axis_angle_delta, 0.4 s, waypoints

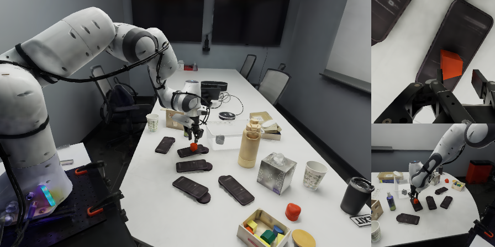R 688 177 83, 9 2 -100, -18 98 0, 44. Camera 83 -608 653, 52 74 -43, 83 -56 3

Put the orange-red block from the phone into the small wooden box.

position: -0.1 -0.2 0.2; rotation: -0.07 0.99 0.10 0.1; gripper: 4.4
